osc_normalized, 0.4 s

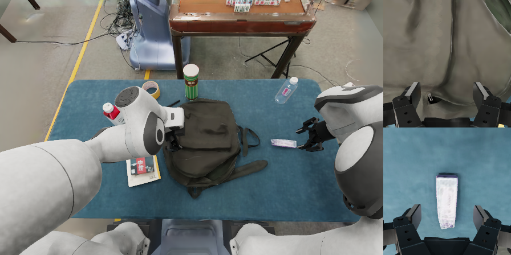R 406 -481 79, 4 31 -95, -99 12 0, 62. L 381 44 158, 1 -30 -95, -100 -3 0, 62. Camera 130 -28 851, 40 3 -92, 1 -100 -2

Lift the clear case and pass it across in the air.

[0.003, 0.014, -0.106, 0.000, 0.000, 0.000, -0.46, 0.000, 0.000, 0.000, 0.000, 0.000, 0.000, -0.47]
